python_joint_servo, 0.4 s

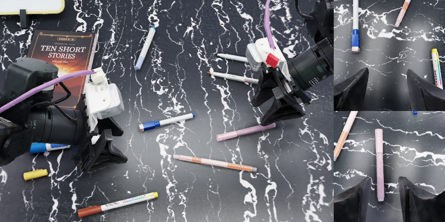R joints 2 109 73 -69 -50 -108, 294 -189 59, -19 75 -63, 97 24 -1, 36. L joints -27 80 30 8 45 29, 226 70 62, 16 -87 -46, -98 -20 4, 52. Camera -117 -2 701, 54 -2 -84, -2 -100 1
right.servo_j([0.033, 1.903, 1.266, -1.199, -0.877, -1.881])
right.gripper.move(0.036)
left.servo_j([-0.476, 1.389, 0.519, 0.134, 0.789, 0.511])
left.gripper.move(0.052)

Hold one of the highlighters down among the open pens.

right.servo_j([0.030, 1.895, 1.227, -1.181, -0.849, -1.898])
left.servo_j([-0.495, 1.401, 0.519, 0.201, 0.765, 0.475])
